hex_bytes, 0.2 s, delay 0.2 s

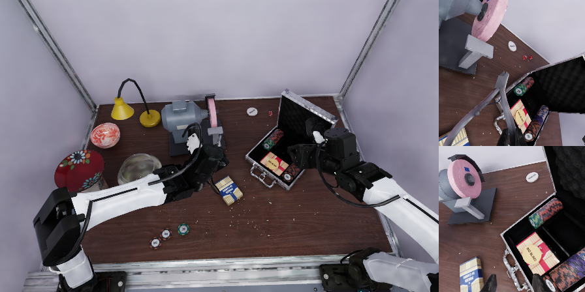R 225 678 438, -43 58 69, 90 36 25, 35. L -12 673 435, 35 48 81, 72 -68 9, 8. Camera 882, -2 83 56, 100 2 0

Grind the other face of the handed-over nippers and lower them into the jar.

7F18177937EF82C7D29E77F17F99079488C4AC6FFF
